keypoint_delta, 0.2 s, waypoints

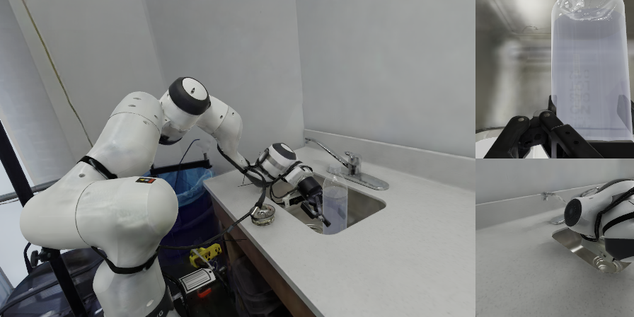R 236 474 630, 35 47 -81, 91 1 41, 65. Camera 430, -6 32 94, 99 17 0

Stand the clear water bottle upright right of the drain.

R505498504542495514468493483
